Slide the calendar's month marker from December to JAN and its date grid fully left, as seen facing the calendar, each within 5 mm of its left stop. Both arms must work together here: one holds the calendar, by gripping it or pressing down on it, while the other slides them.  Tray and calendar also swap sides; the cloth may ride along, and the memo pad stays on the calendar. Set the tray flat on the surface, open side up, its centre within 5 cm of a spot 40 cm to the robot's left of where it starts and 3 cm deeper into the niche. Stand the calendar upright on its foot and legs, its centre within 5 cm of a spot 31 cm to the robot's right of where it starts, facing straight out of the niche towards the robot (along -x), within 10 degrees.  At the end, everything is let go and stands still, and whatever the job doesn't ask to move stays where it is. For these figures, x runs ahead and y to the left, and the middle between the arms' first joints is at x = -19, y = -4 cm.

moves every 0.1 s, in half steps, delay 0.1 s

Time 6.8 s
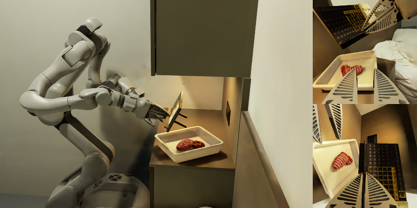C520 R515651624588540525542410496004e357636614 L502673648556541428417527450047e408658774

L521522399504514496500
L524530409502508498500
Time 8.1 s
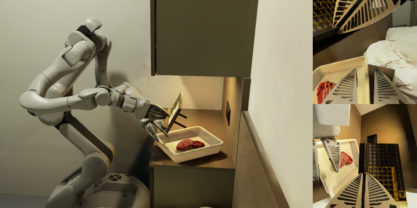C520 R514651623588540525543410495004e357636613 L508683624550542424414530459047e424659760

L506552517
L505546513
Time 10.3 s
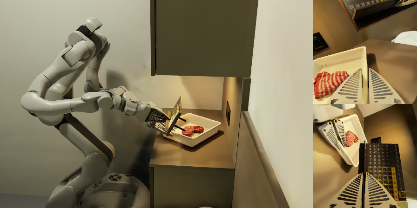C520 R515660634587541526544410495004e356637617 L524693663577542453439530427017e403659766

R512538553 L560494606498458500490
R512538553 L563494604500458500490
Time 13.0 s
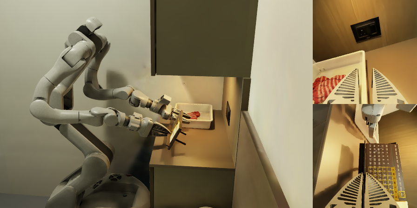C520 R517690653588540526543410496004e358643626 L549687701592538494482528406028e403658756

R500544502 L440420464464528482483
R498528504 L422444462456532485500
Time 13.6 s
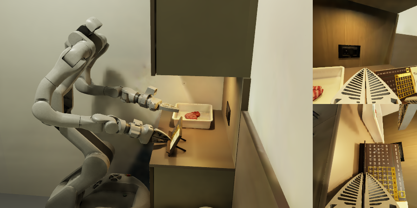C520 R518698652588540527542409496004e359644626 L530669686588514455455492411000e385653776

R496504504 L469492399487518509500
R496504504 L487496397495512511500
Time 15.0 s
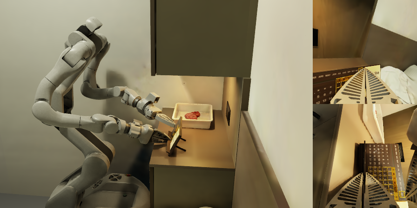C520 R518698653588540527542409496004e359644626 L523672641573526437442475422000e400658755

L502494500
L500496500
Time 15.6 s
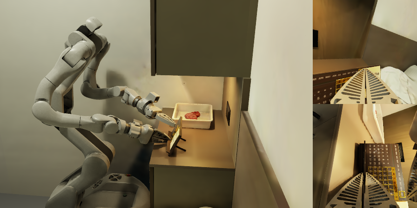C520 R518698653588540527542409496004e359644626 L523671641573526437442476422000e400658755

hold
L513506491
L526512483500502500500
L527510487
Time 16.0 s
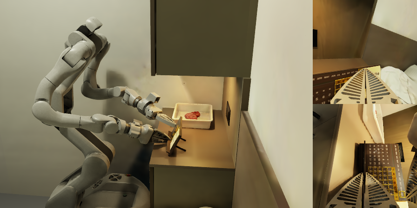C520 R518698653588540527542409496004e359644626 L524672640573526437442476422000e402658754

L519502492
L512500495e525504509
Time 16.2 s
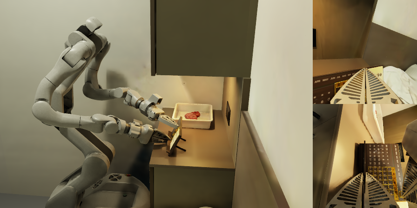C520 R518698653588540527542409496004e359644626 L526673639573526437442477422000e404658753

L510500495e525504511
L509502505
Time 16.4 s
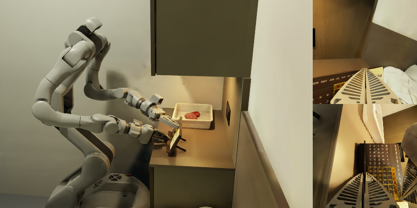C520 R518698653588540527542409496004e359644626 L527673638573526437441476423000e406659754

L505502512
L505502530
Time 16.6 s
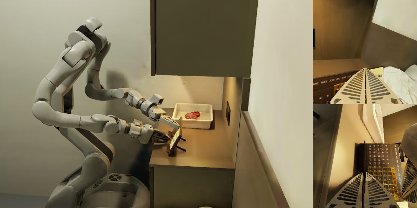C520 R518698653588540527542409496004e359644626 L528673638573526436441476423000e407659755

L507502544
L509502561
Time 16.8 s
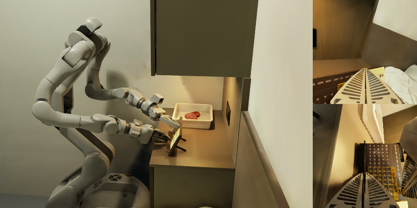C520 R518698653588540527542409496004e359644626 L528673641572526436441476423000e407659757

L510502573
L509502580
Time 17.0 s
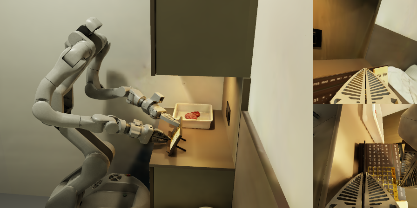C520 R518698653588539527542409496004e359644626 L529673647572526436441475423000e405659761

R498504500 L509502580
R498504500 L506502556
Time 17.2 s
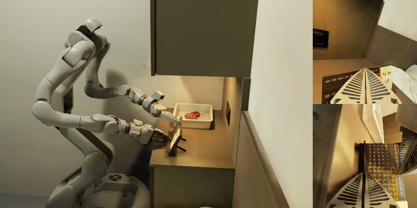C520 R518698653588539527542409496004e359644626 L530673653572526436441475423000e404659764

R498504500 L506504556
R496504500 L507502568
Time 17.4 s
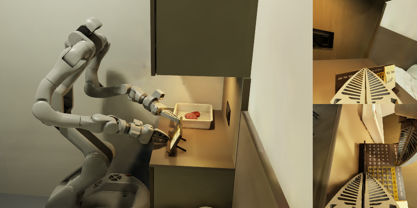C520 R518698653588539527542409496004e360644626 L530673660572526436441476423000e402658768

R496504500 L506504552
R496504500 L505504544
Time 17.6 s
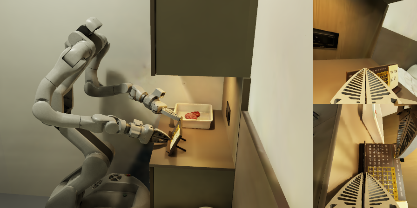C520 R518698653588539527542409496004e360644626 L531673666573526436441476423000e401658772

R496504500 L506502552
R498504500 L503504546
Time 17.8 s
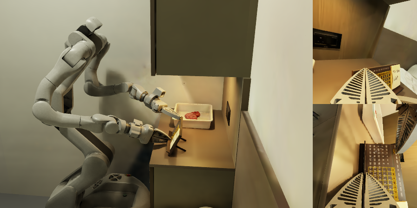C520 R518698653588539527542409496004e360644626 L532673671573525436441476423000e400657774

R498504500 L501504532
R496504500 L492500517
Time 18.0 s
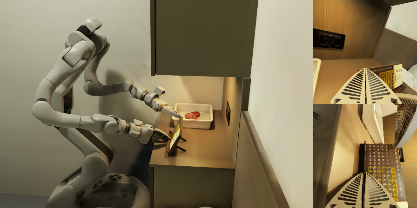C520 R518698653588539527542409496004e360644626 L532673675573526436441476423000e399657776

R498504498 L483494510
L475498476
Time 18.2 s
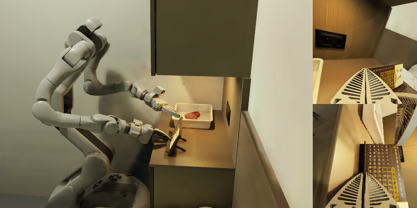C520 R518698653588539528542409496004e360644626 L531673676573526436441476423000e398656777

L470506449
L479506454
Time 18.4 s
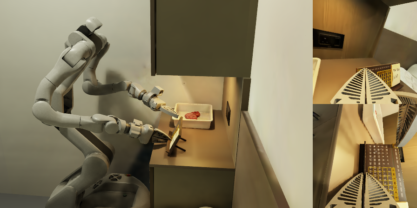C520 R518698653588539528542409496004e359644626 L529673674573526436441476423000e396656777

L489508451
L489512439
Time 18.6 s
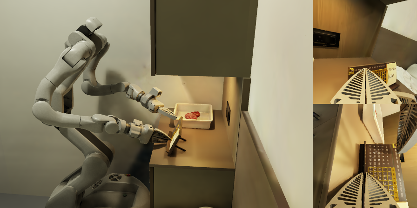C520 R518698653588539528542409496004e359644626 L526674667572526436441476423000e396657773

L495506452
L503508453
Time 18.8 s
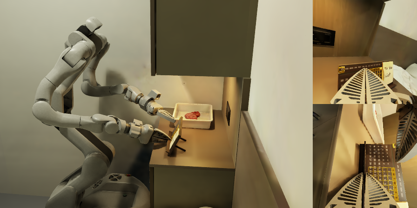C520 R518698653588539528542409496004e359644626 L524675661572526436441476423000e397657770

L506514441
L507512449
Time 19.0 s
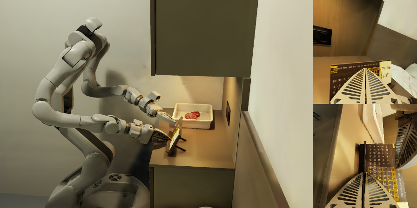C520 R518698653588539528542409496004e359644626 L524676656572526436441476423000e398658767

L514506476
L519504494
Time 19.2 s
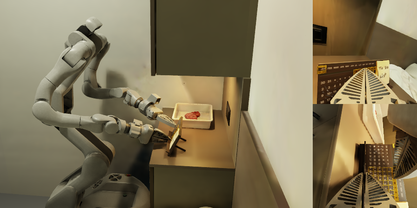C520 R518698653588539528542409496004e359644626 L524677652572526436441476423000e400658765

L518502498
L514502499
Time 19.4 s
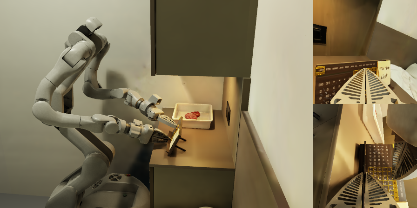C520 R518698653588539528542409496004e359644626 L526678651573526436441476423000e401659764

L509500505
L505500513
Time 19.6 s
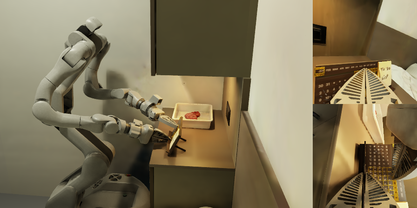C520 R518698653588539527542409496004e359644626 L527678650572526436441476423000e402659763

L507500531
L509500545
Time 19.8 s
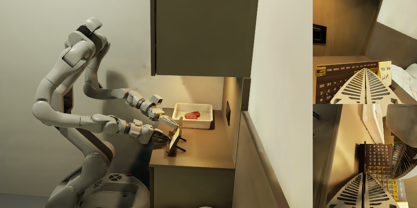C520 R518698653588539527542409496004e359644626 L527678652572526436441476423000e402659764

L511500561
L510500571
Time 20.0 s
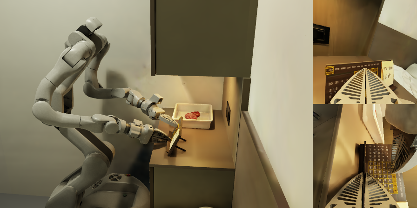C520 R518698653588539527542409496004e359644626 L528678656572526436441475423000e401658767

L509500569
L509500563
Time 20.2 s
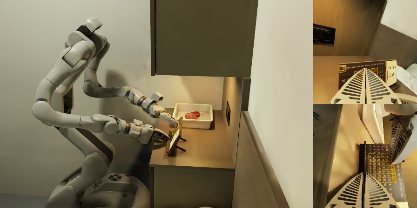C520 R518698653588539527542409496004e359644626 L528678663572526436441475423000e399658771

L507500548
L506500536
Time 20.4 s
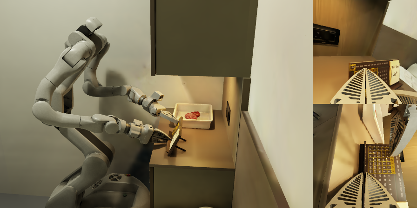C520 R518698653588539527542409496004e359644626 L529678668572526436441476423000e398657774

L494496523
L485494514
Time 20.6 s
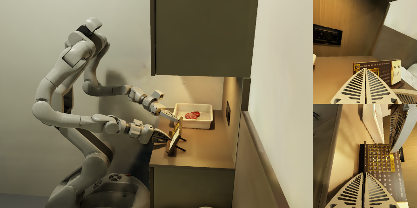C520 R518698653588539527542409496004e359644626 L529678671573526436441476423000e397656775

L472462501
L466432498
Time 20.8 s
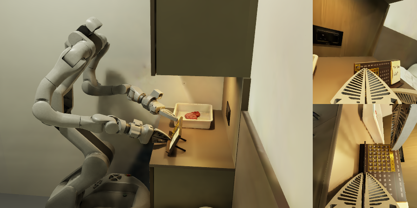C520 R518698653588539527542409496004e359644626 L527676672573525436441476423000e396656776

L478452498
L492486501
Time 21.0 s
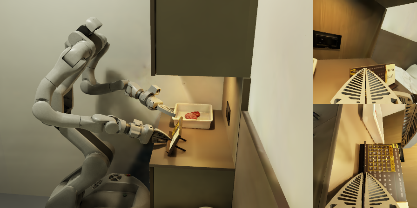C520 R518698653588539527542409496004e359644626 L524669671573525436441476423000e394655776

hold
hold
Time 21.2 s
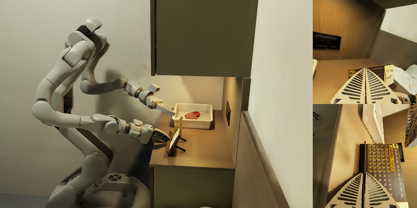C520 R518698653588539527542409496004e359644626 L524668671573526436441476423000e393655776

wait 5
R498500500500500502514 L496492500500500500540
R498498500500500502508 L492484501500500500540
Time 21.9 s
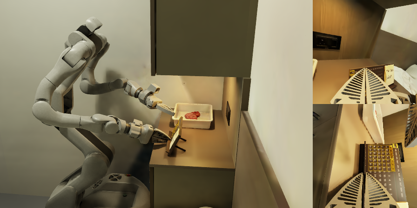C520 R518698653588540528542409496005e359644626 L524668671573526436441476423006e393655776

R490492499500500500511 L484470502500500500529
R486482500500500498505 L480460502500500500507
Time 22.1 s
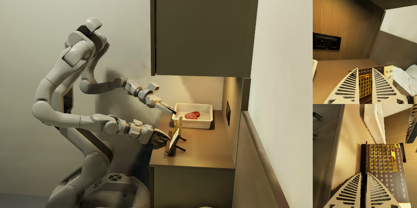C520 R517699653587541528544410497014e359644626 L523666671573526436441476423037e393655776

R472470499500500498528 L478458504
R460462498500502498525 L480460504
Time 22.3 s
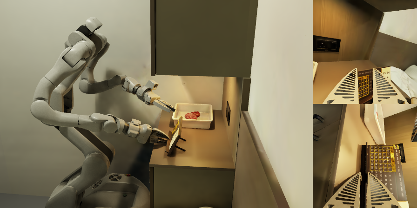C520 R515698653587541528544410497016e358643626 L521663672573526436441476423040e392655776

R449442491500502498513 L484470502
R446424482 L490480501
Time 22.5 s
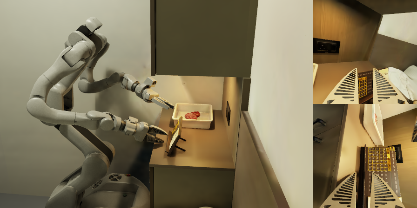C520 R510693653587541527543410497040e352638625 L519658672573526436441476423041e391655776

R454438487 L494490501
R463458496
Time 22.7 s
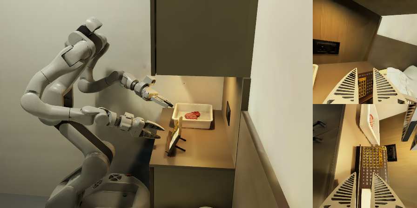C520 R506687650588540526542409497041e348634625 L518656672573526436441476423041e390655775

R482476502
R494490505
